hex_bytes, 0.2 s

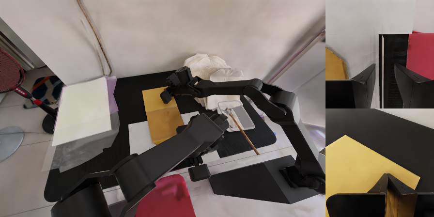R 21 511 479, -62 59 52, 64 0 77, 0. L 105 496 109, 3 100 -1, 21 -2 -98, 25. Camera 530, 1 83 56, 100 -1 0

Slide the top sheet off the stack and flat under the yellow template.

8587FF7B9800800800FFF80784F7FE7FC7F7806A13
